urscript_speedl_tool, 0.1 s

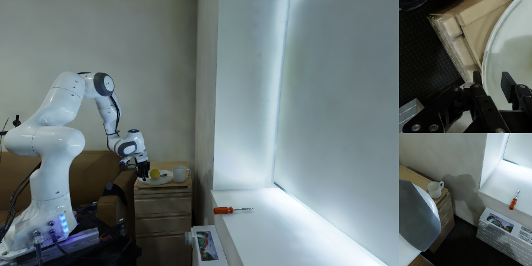R -359 477 1254, 9 95 29, 31 -30 90, 31. Camera 496, 0 14 99, 100 0 0

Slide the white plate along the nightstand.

speedl(in_tool([-0.002, -0.002, 0.044, 0.00, 0.00, 0.00]), a=5)
rq_move(167)
